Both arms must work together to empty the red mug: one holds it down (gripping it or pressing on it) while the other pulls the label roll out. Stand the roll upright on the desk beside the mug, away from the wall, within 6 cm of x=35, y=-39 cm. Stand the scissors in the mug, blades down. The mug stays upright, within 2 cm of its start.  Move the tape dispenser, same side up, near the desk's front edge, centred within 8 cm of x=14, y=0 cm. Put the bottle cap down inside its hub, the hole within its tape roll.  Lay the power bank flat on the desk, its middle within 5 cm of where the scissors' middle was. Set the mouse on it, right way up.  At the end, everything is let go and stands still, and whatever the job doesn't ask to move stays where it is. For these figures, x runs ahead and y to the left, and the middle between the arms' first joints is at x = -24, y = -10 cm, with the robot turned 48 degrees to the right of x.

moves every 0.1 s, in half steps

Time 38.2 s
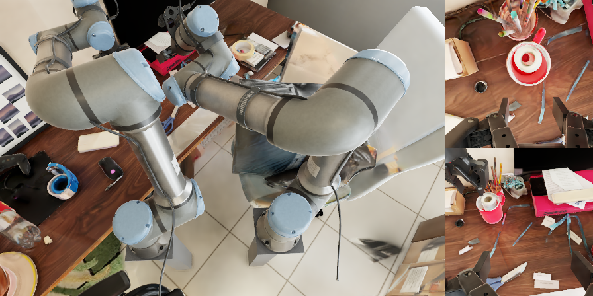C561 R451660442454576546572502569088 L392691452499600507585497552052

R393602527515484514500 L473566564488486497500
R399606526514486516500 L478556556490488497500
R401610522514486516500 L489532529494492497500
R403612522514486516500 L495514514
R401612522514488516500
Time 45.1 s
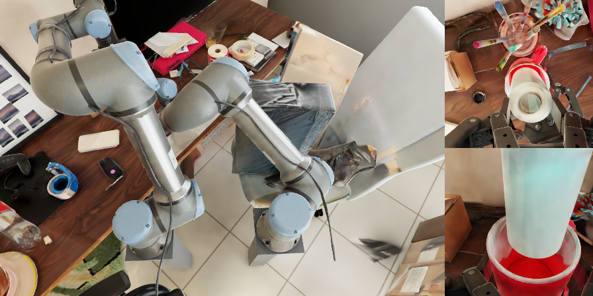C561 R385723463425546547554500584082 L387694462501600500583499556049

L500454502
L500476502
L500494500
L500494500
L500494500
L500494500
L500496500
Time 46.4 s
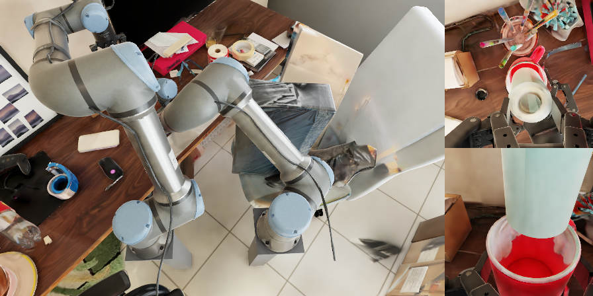C561 R385723463425546548554500584086 L387688463501600500583499556049

R541476474
R562456460
R569448457
R587430455498502498500 L525500495
R601418456496504496500 L549500489
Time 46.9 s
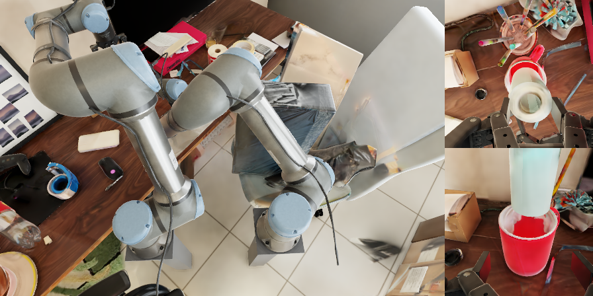C561 R401714453426548547554500584088 L389688462501600500583499556049

R610402469491508491500 L578500484
R608396483489510487500 L582500482
R605388497486514482500 L588500481
R604388501486514482500 L586502481
R604386505484514482500 L580520482
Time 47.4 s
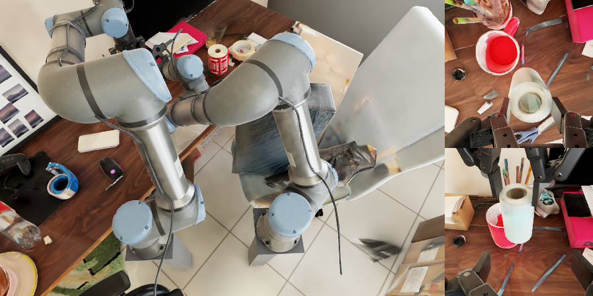C561 R425691450437561548562502579088 L408689458501600501583499556049

R604386505484514482500 L572540483
R604386501484516482500 L549564489
R605388499486516482500 L533576493
R611394491488518485500 L514588497
R614396488488518485500 L508594499
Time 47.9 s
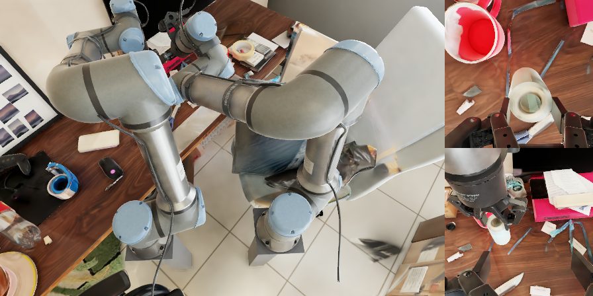C561 R450668450453575546571502570088 L417704456500600501583499556049

R617402478487520489500 L502580500
R619406472487522489500 L500566500
R623418460489524491500 L502546500
R623422454491524491500 L502534500
R624432446491524493500 L502518500
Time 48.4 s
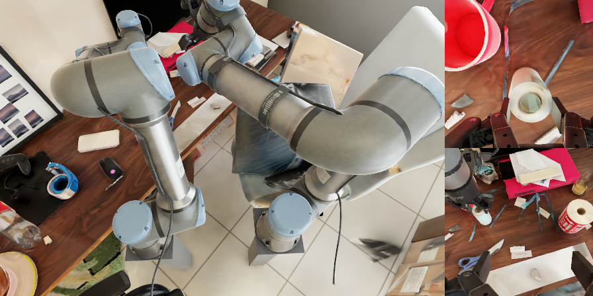C561 R477649442468583545583501556088 L417715456500600501583499556049

R627440441491526493500 L500510498
R627448437492526495500 L500504498500500500535
R628450433494528497500 L500504498500500500535
R626454431494526497500 L500502500500500500535
R624454430494528497500 L500500500500500500526
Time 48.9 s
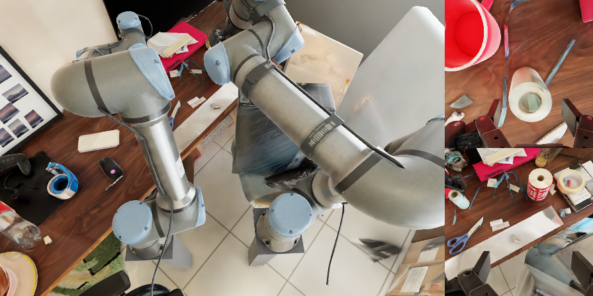C561 R506638427481587545593501538088 L417716456500600501583499556077

R602464442496522498500 L500500500500500500513
R581470454496518498500
R543486476498508498500
R519490490
R502496500
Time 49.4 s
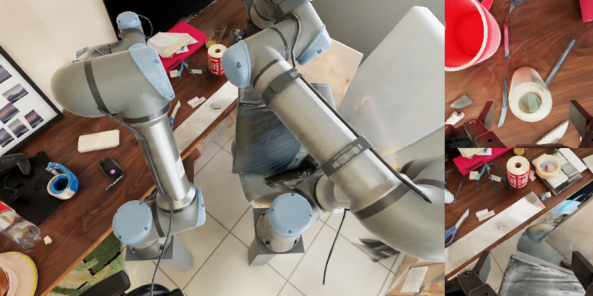C561 R519633420487589544596500529088 L417716456500600501583499556084

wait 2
L497476494
L491454487
L467450446500498500460
L445466410500496500460
L428486378500494500461
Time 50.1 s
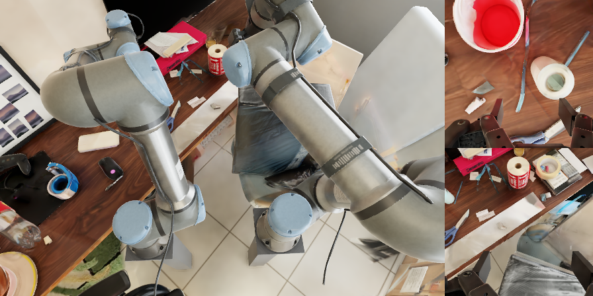C561 R519633419487588545596500529088 L412709447500600501582499557065

L428494378500494500479
L428502376500494500495
L428502376500494500500
L426504376500494500500
L426504378500494500500
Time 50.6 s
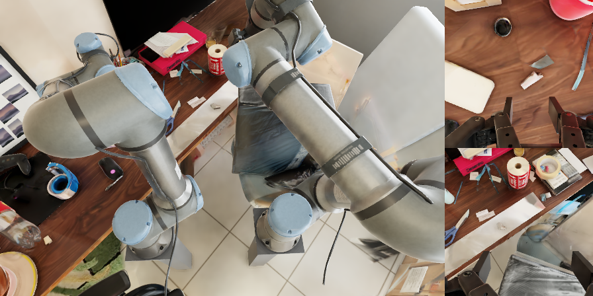C561 R519633420487588545596500529088 L394709416500600501579499561044

L428504378500494500500
L428504378500494500500
L428504376500494500500
L428504376500494500500
L428504376500494500500
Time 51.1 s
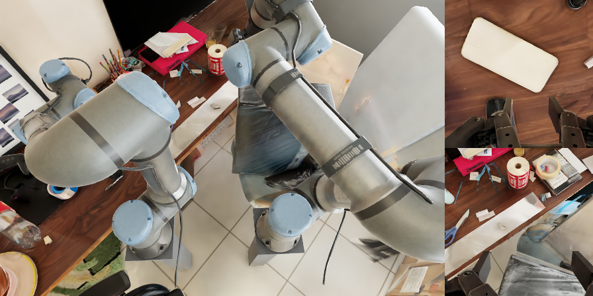C561 R519633420487588545596500529088 L377709388500600501576500565044

L428504378500494500500
L428504378500494500500
L428504378500494500500
L430504378500494498500
L432506378500494498500
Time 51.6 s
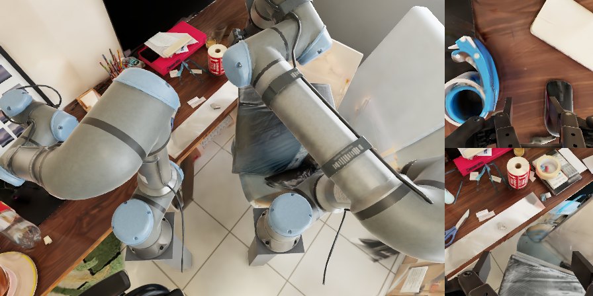C561 R519633420487588545596500529088 L362710363500600501573500568044

L444504400
L456504421500496500500
L478502462
L492502483
hold
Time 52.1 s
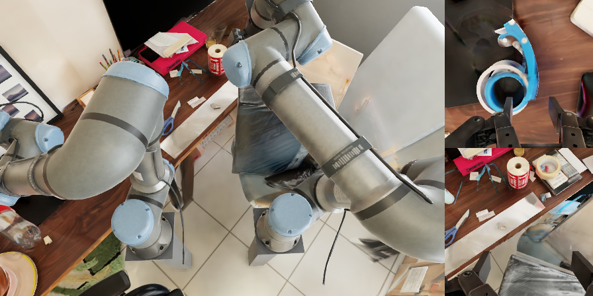C561 R519633420487588545596500529088 L353711347500600501571499570044

hold
L506524499500504500500
L508546499500508500500
L508568499498506500500
L504572498
L502568498
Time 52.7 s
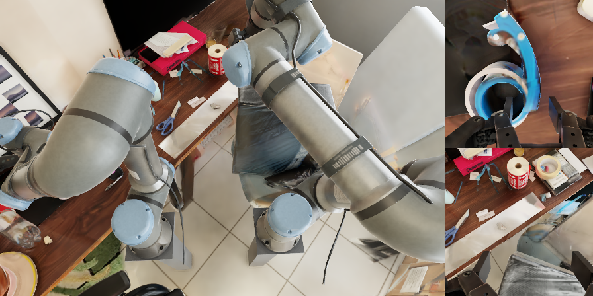C561 R519633420487588545596500529088 L354722347500600500573500568044

L502560500
L500534500500500498460
L500516500500500498460
L500500500500500500460
L500500500500500500473
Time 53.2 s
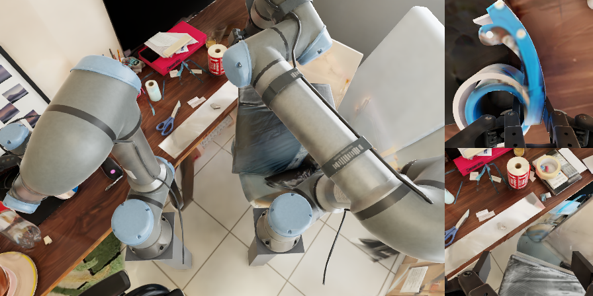C561 R519633420487588545596500529088 L354728347500600500573500568027

L500482500500500500473
L500466500500500500473
L498452500
L498452500
L498468500
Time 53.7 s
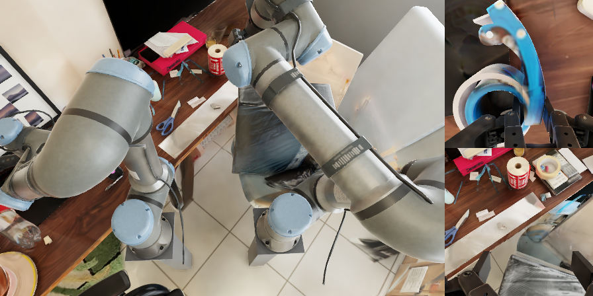C561 R519633420487588545596500529088 L354720347500600500573500568027

L496484502
L498498500
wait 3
L508476501500494500490
L514450501500488500490
L543434508500462500490
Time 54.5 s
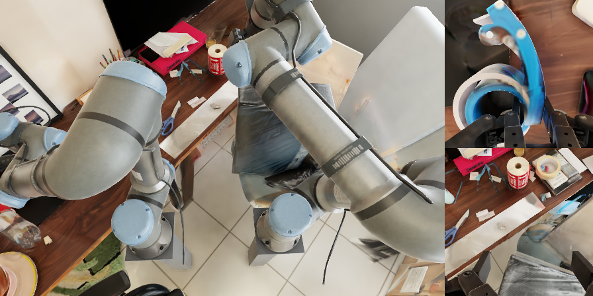C561 R519633420487588545596500529088 L356714347501600500569500572027

L569440513500442500490
L593460516500426500490
L595476514500426500490
L597492516500424500490
L595496516500424502490
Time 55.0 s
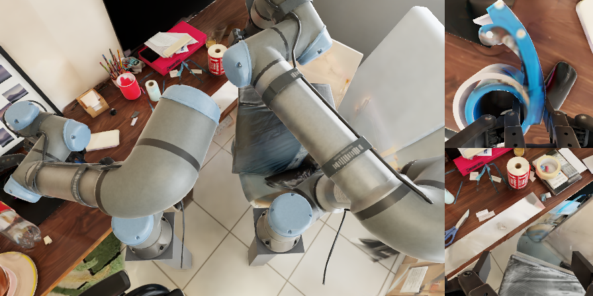C561 R519633420487588545596500529088 L376707351500600500519500598027

L595502516500424502490
L595502514500424500490
L595508514500424500490
L595512516500424500490
L591530515500428500490
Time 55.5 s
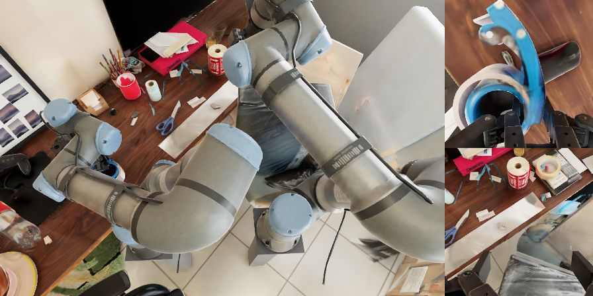C561 R519633420487588545596500529088 L398708354500600500460500592027

L585544513500432500490
L563560509500450500490
L546566507500464500490
L524570504500482500490
L516568504500488500490
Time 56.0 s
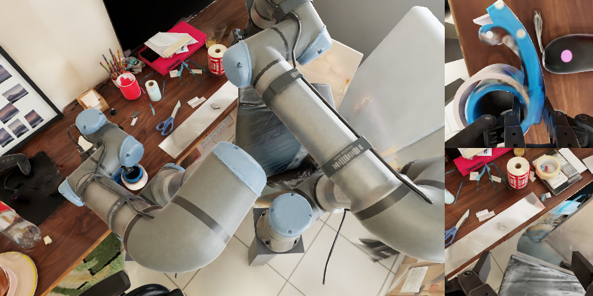C561 R519633420487588545596500529088 L409722356499600500432500574027

L506550501
L502536500
L500516500
L500508500
L500500500500500500515
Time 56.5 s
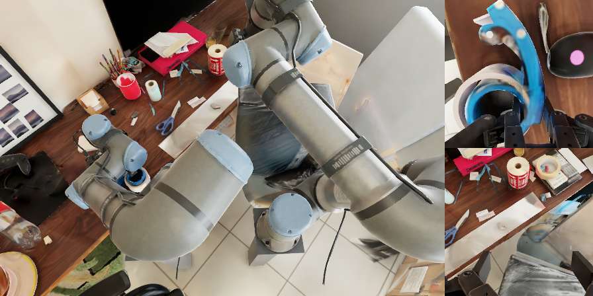C561 R519633420487588545596500529088 L410728356499600500431500573027

L502500500500500500515
L502500500500500500515
L500500500500500500508
hold
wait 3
L500472500
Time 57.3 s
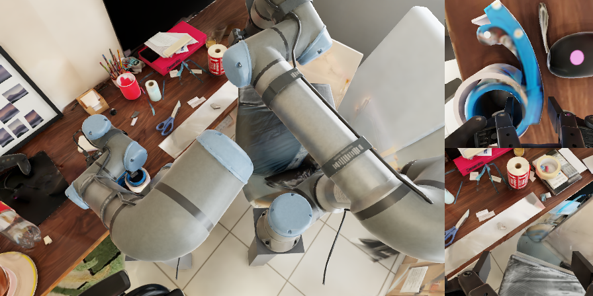C561 R519633420487588545596500529088 L410728356500600500431500573042

L500444500
L478426538502518500474
L460436574502536500474
L440464612500554500476
L433486624500558500493
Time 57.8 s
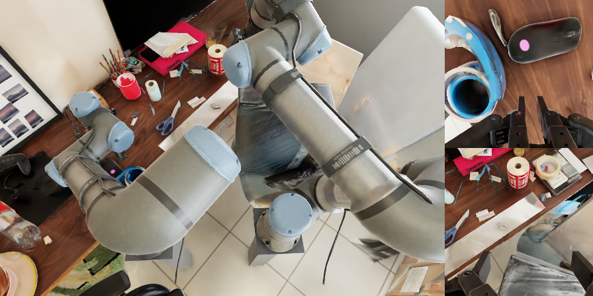C561 R519633420487588545596500529088 L403716370500600500450500587016

L430506630500562500500
L430506630500562500500
L430508630500562500500
L428506631500562500500
L428508631502564500500
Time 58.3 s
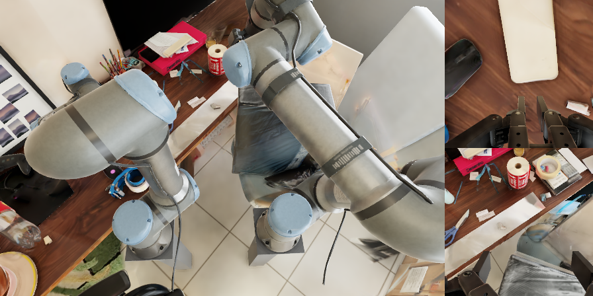C561 R519633420487588545596500529088 L387717399500600500497500600016

L430506632502564500500
L432508630502562500500
L433508626500560500500
L445508605500550500500
L455504584500540500500
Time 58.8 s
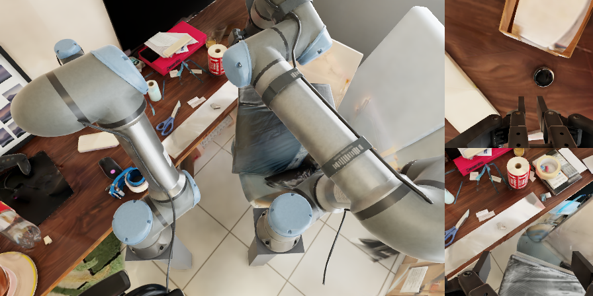C561 R519633420487588545596500529088 L372719426501600501542499591016

L477502544500520502500
L490500519500508502500
hold
hold
hold
L500524498
